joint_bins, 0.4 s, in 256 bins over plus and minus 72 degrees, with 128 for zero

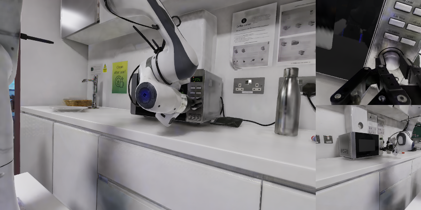R joints -18 6 -4 -141 150 126 2, 624 -162 91, 99 4 -10, 7 -96 25, 30. Camera -36 -454 120, 80 59 -4, 59 -80 4

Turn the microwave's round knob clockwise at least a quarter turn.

123 130 132 127 130 121 210 1
